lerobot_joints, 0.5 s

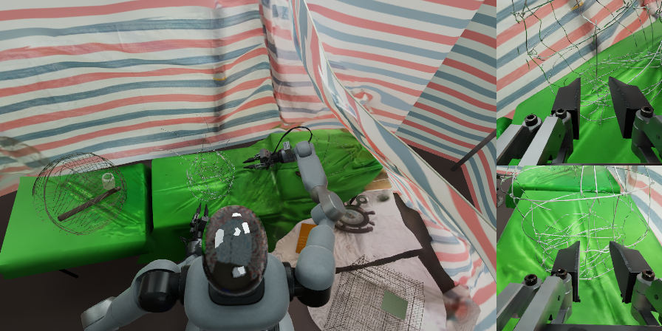R joints -3 68 -20 32 33 18 -85, 611 -41 162, -4 95 -32, 99 7 9, 27. L joints 76 -45 18 -118 1 10 -51, 414 158 125, 99 -6 -10, -11 -87 -47, 27. Camera -160 -10 1351, 54 -3 -84, -3 -100 2
{"right_j1.pos": -3.3, "right_j2.pos": 68.0, "right_j3.pos": -19.8, "right_j4.pos": 32.1, "right_j5.pos": 32.7, "right_j6.pos": 17.7, "right_j7.pos": -85.5, "right_grip.pos": 28, "left_j1.pos": 76.5, "left_j2.pos": -45.3, "left_j3.pos": 17.6, "left_j4.pos": -118.0, "left_j5.pos": 0.5, "left_j6.pos": 9.9, "left_j7.pos": -50.8, "left_grip.pos": 28}

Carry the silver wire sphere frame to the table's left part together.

{"right_j1.pos": -2.2, "right_j2.pos": 66.9, "right_j3.pos": -23.6, "right_j4.pos": 31.9, "right_j5.pos": 36.4, "right_j6.pos": 18.3, "right_j7.pos": -85.0, "right_grip.pos": 28, "left_j1.pos": 77.1, "left_j2.pos": -45.0, "left_j3.pos": 17.8, "left_j4.pos": -118.5, "left_j5.pos": 0.7, "left_j6.pos": 9.8, "left_j7.pos": -51.1, "left_grip.pos": 28}
